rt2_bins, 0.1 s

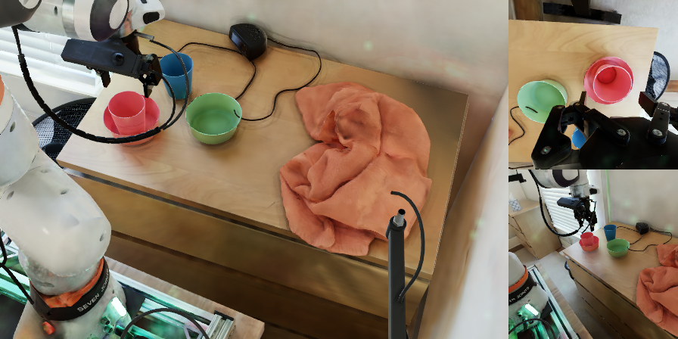R 393 137 128, -3 1 -100, -13 99 1, 87. Camera -303 -469 1059, 54 25 -80, 42 -91 0

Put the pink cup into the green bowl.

0 127 128 128 128 128 129 2
